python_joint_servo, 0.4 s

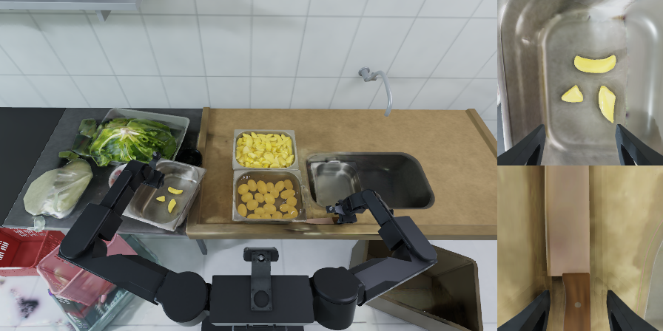R joints -55 63 65 -78 -32 75 33, 382 -393 192, 0 21 -98, 100 3 1, 46. L joints 87 -68 -88 84 89 -3 -75, 483 428 358, 23 -8 -97, -33 -94 0, 59. Camera -106 44 1352, 56 -2 -83, -1 -100 1
right.servo_j([-0.957, 1.095, 1.131, -1.363, -0.565, 1.311, 0.579])
right.gripper.move(0.046)
left.servo_j([1.515, -1.183, -1.534, 1.465, 1.547, -0.050, -1.307])
left.gripper.move(0.059)

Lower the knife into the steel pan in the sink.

right.servo_j([-0.957, 1.096, 1.127, -1.361, -0.569, 1.316, 0.576])
right.gripper.move(0.040)
left.gripper.move(0.060)
